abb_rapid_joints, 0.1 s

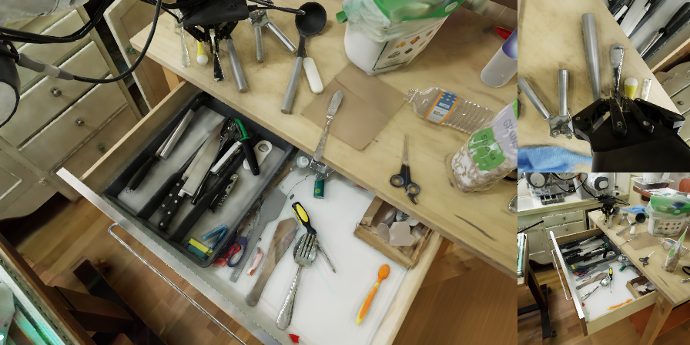R joints -5 52 16 -65 -14 115 -41, 763 76 243, 1 1 -100, -79 62 0, 7. Camera 333 -448 850, 34 30 -89, 65 -76 0
MoveAbsJ [-4.8,52.3,16.3,-64.8,-13.8,115.3,-40.7], vmax, fine, tool0;
g_MoveTo 7.4;

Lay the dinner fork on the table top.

MoveAbsJ [-4.5,53.1,16.2,-63.9,-14.0,115.6,-40.9], vmax, fine, tool0;
g_MoveTo 0.0;
